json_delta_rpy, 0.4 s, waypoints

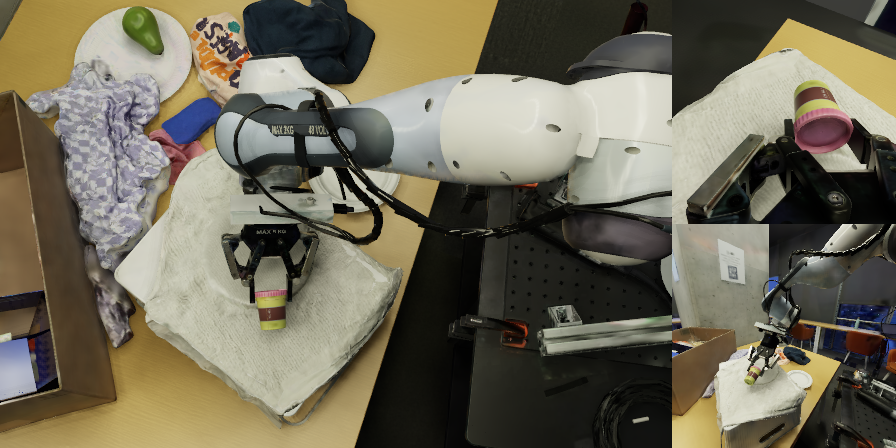R 653 177 214, -12 79 -61, 95 26 15, 50. Camera 513 372 1274, 6 -29 -96, -98 -19 0

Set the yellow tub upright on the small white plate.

{"arm": {"position": {"x": -19.4, "y": -125.4, "z": 15.7}, "rotation": {"roll": -21.0, "pitch": -22.9, "yaw": 15.5}, "grip": 0.12}}
